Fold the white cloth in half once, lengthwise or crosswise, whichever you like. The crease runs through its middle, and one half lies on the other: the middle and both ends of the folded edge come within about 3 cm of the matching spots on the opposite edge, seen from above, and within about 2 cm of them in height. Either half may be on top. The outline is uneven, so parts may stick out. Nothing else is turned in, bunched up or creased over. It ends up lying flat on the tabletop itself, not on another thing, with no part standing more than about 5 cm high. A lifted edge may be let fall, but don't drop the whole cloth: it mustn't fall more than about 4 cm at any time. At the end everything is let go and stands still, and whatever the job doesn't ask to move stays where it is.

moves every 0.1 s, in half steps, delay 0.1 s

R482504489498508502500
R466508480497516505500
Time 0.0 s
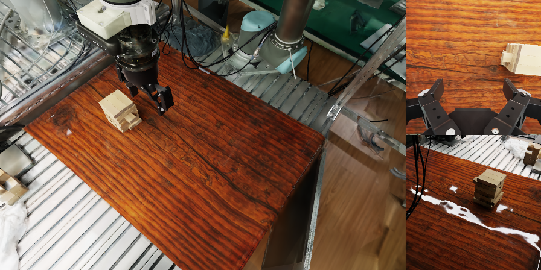C560 R472636347498600501581502441089

R427518456492534510489
R391526437488550512489
R354538415485566517479
R327548402483578519479
R311558390481582520478
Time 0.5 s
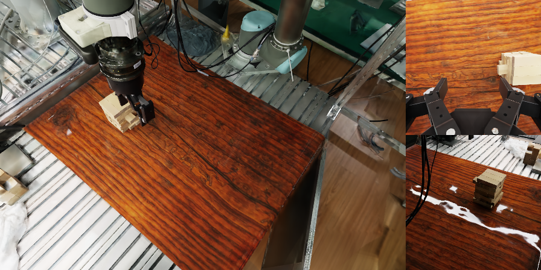C560 R460639340493600498568503427079

R302566386482584522480
R300574384482582522478
R298578385482580522480
R300584384483576519479
R304588383483574519480
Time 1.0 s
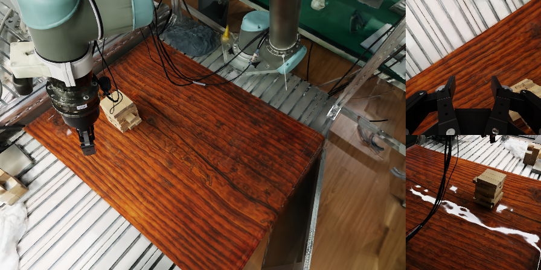C560 R431649323481598494531501405053

R308592387485568517489
R313596390485564517491
R324600396486558515500
R331602401486554515500
R354596413490544512500
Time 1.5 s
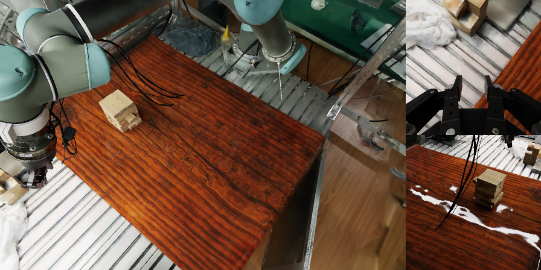C560 R403663306470595495497494400038

R370588424492538510500
R400572441493528507500
R425558455495522505500
R452540470496514503500
R472526483498508502500
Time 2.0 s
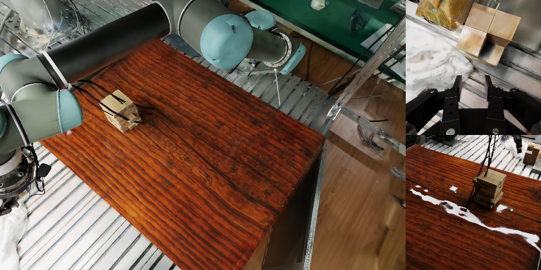C560 R384675296465594497479489403038

R486514490
R493508495
R497504496
hold
hold
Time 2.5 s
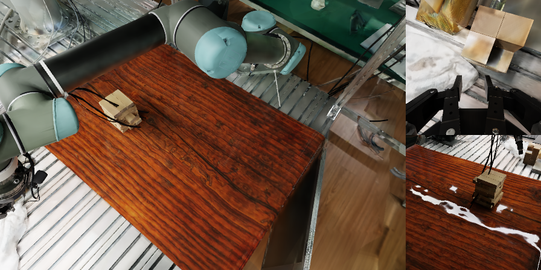C560 R382677294464593498476488404038

hold
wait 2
R494514499
R489530496
R485538497
R483542495
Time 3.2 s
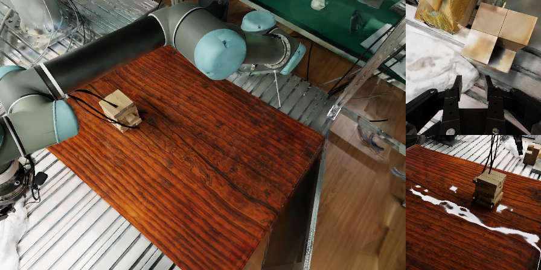C560 R381679293464593498476489404038

R483538497
R484532499
R486524501
R490518500
R492512501
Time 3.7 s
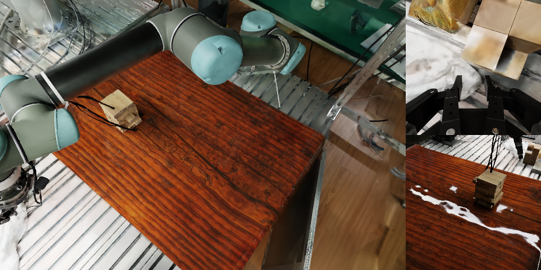C560 R379684293464593498476489404038

R494508501
R494504501500500500462
R496502503500500500462
R496502503500500500462
hold
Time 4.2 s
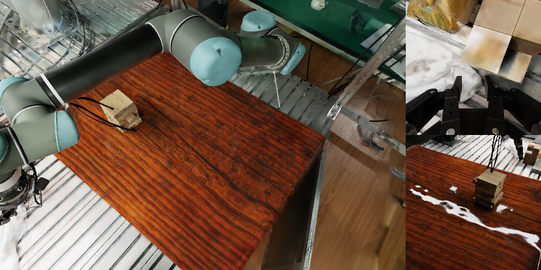C560 R379685293464593498476489404031

R498500502500500500476
R500500500500500500488
R500500500500500500489
R502502500500500500489
R502502500500500500489
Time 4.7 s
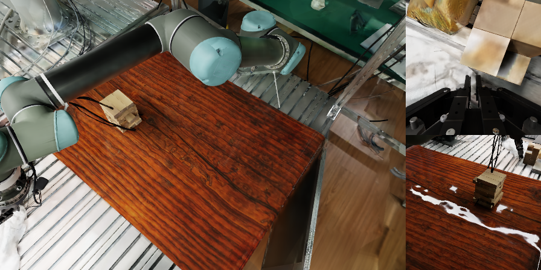C560 R378685293464593498476489404011

hold
hold
hold
hold
hold
hold
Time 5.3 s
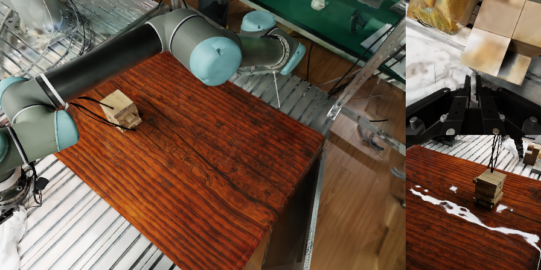C560 R378685293464593498476488404011

hold
hold
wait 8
R514488501500504498490
R529474503500508500490
R558458508500516498490
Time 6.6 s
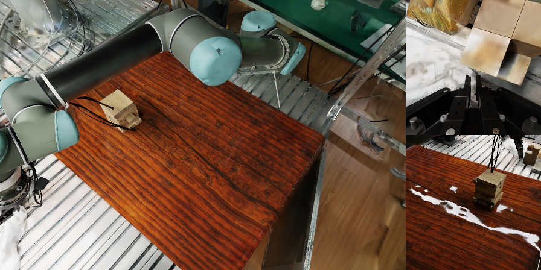C560 R379685293464593498476488404011

R585444507500524498490
R623434506497538496490
R651432505495548495490
R677436510495554493490
R692440516494558491490
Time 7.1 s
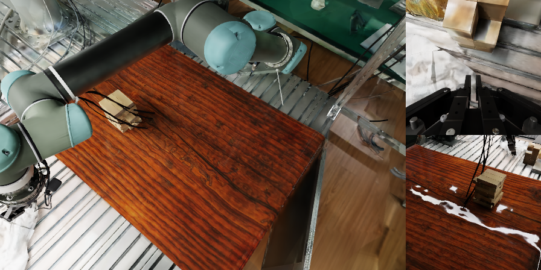C560 R392679294466594503462488408011

R701446534496554491490
R707448552499548492490
R706454572501542492490
R707458588501536492490
R706462603502532489490
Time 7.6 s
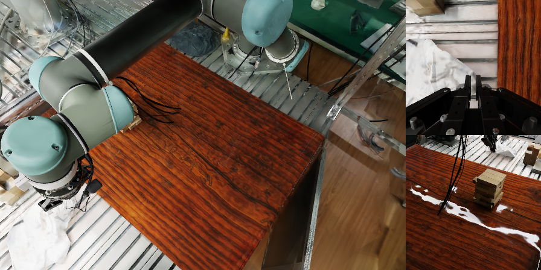C560 R422672300472596510438490422011

R704466613502528489490
R703468619504524487490
R700470624506522487490
R698468626506520487490
R696468629508518486490
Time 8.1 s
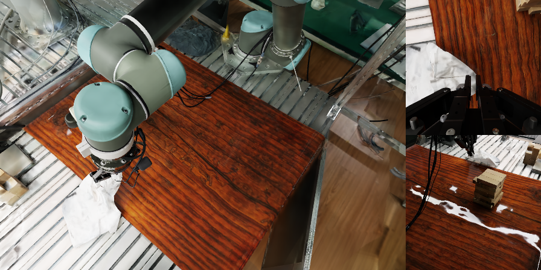C560 R452667317480597515427495432011

R696464627509516484490
R694462625509514484490
R688458618511512480490
R683454611512510477490
R674448604515508473490
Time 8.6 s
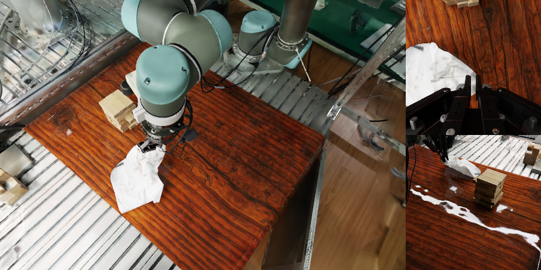C560 R481662335490597521421505438011

R666442598517506468490
R648444587517504468490
R632446577515502471490
R602454559512502475490
R579460544509502482490
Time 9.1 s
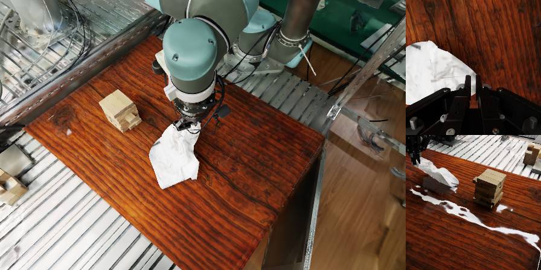C560 R504655350505596529422522442011

R552472527506500489490
R532480517503500493490
R518486507
R509490502
R504492499
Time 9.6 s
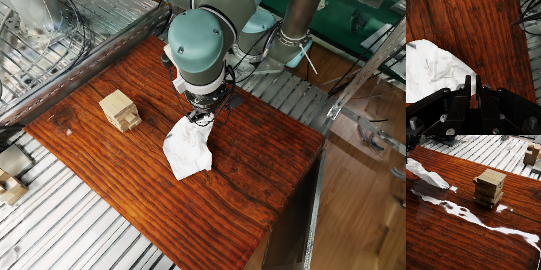C560 R512652354512594532423529443011

R502494500
R502494500
R500496500
hold
hold
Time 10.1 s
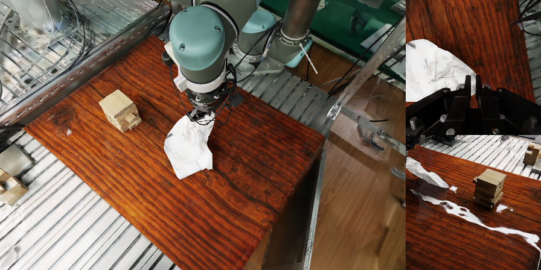C560 R513651354512594532423529443011

hold
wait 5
R510512508499500506490
R520524519498500513490
R539548536496502523490
R554570549494502532490
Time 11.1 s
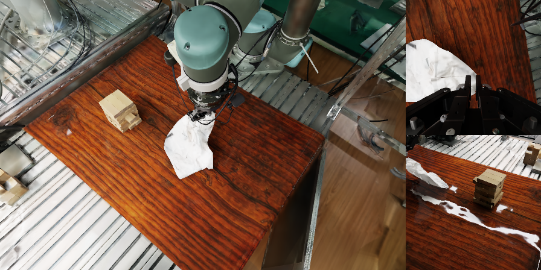C560 R513652355510594531422527443010

R564592561491504540490
R571608568488504547490
R567616565489504549490
R560618560487502549490
R547608548489502541490
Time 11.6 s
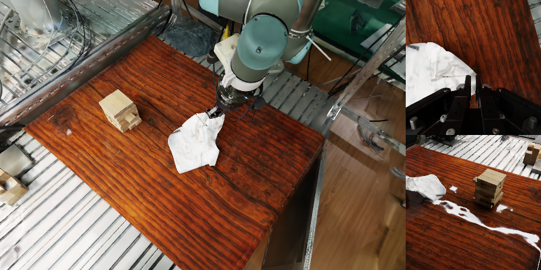C560 R522665363490596527418508443010

R537598538490502534490
R530582529493502526490
R522570522495502517490
R517558517496500513490
R512550512498500509490
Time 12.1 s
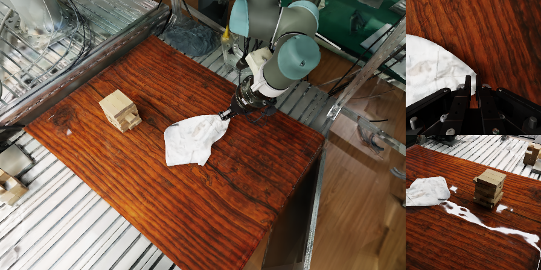C560 R528679369474594523417491444010

R508536509499500504528
R505524505500500502528
R503514504500500500528
R503508504500500500528
R502504502500500500518
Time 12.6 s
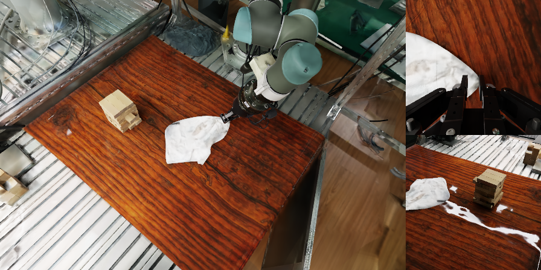C560 R529684370472593522418488444028

R502504502
hold
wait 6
R504488497502492500500
R505478495502482498500
R509470492502476498500
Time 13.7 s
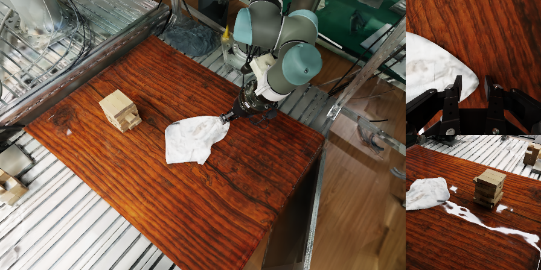C560 R529685370472593522418489444038

R508464490502472498500
R507470493502478498500
R503478495502486500500
R501486496500492500500
R500492498
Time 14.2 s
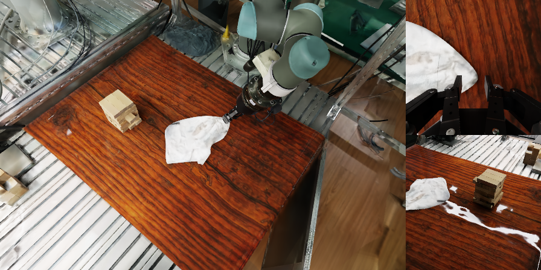C560 R531681369471593520425490435038

R500494498
R500496498
R498496498
hold
hold
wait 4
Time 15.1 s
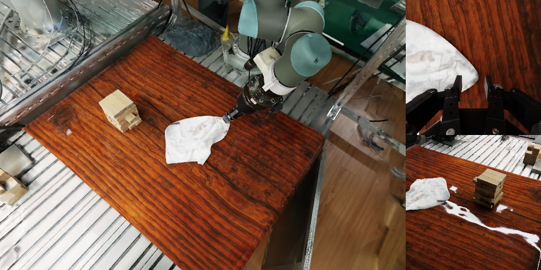C560 R530680369470593519426490434038

R489506508500504500500
R479512516500508500500
R475518519500508500500
R475526521502506500500
R481528518
R486528515
R492524512
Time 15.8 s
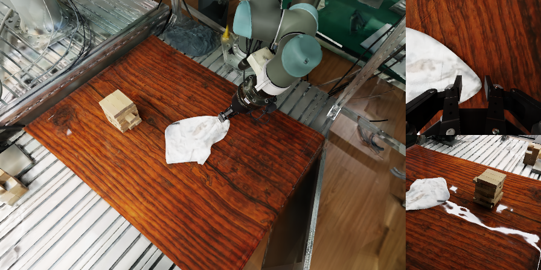C560 R527682371471593520424490436038

R496522509
R497516507
R499512504
R501508504500500500462
R501506504500500500462
